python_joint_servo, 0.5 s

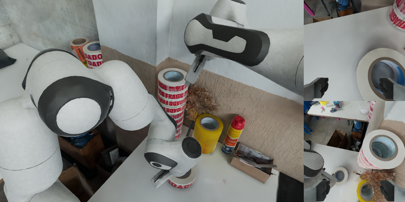R joints 12 0 16 -105 15 114 -14, 507 11 459, 3 29 -96, 99 -14 -1, 77. L joints -20 11 -22 -150 45 150 -92, 301 31 98, 17 23 -96, 80 -60 0, 78. Camera -126 -6 873, 73 19 -66, 26 -97 0
right.servo_j([0.217, 0.000, 0.271, -1.836, 0.269, 1.995, -0.251])
right.gripper.move(0.077)
left.servo_j([-0.357, 0.197, -0.390, -2.609, 0.788, 2.620, -1.609])
left.gripper.move(0.078)

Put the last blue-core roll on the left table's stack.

right.servo_j([0.217, 0.003, 0.271, -1.831, 0.266, 1.992, -0.248])
right.gripper.move(0.078)
left.servo_j([-0.372, 0.266, -0.382, -2.522, 0.823, 2.567, -1.659])
